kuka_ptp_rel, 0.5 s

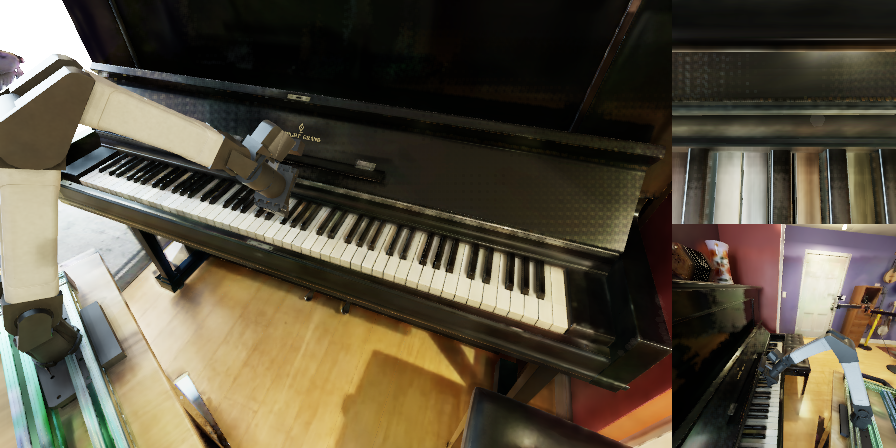R joints -3 119 75 -12 -14 -22, 467 6 16, 55 22 -81, 39 -92 1, 0. Camera 168 -516 548, 47 54 -70, 73 -69 -4

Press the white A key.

PTP_REL {A1 -5.30, A2 -4.50, A3 -1.35, A4 -4.69, A5 -2.70, A6 -4.78}
